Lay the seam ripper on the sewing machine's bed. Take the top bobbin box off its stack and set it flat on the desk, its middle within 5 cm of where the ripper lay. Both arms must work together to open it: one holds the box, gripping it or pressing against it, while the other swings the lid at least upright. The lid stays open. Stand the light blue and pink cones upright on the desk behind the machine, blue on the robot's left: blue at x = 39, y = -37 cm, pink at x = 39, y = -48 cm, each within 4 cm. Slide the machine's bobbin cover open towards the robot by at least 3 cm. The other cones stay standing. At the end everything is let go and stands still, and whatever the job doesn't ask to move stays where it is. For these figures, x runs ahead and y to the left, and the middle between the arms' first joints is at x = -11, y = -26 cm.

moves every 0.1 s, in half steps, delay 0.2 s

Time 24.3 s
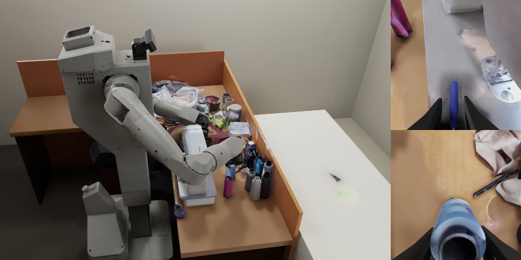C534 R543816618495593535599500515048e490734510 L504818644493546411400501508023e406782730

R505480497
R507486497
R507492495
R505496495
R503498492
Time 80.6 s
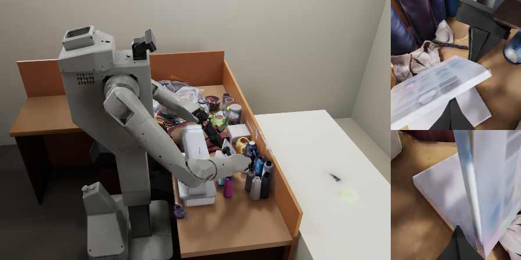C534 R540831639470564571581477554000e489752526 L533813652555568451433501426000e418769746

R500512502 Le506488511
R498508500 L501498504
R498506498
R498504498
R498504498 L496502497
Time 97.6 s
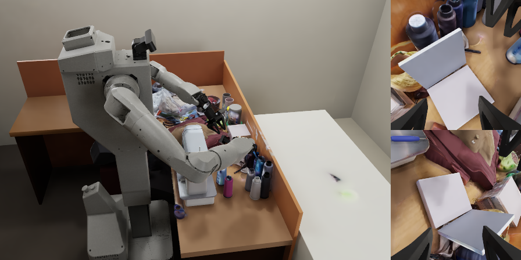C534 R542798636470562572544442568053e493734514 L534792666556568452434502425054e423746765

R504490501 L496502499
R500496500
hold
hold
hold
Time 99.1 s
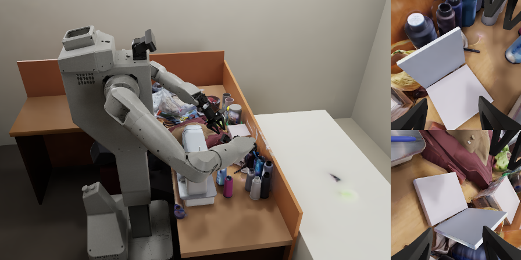C534 R543796636471562573544441568053e493733513 L534793666555568452434501425054e422746765

done
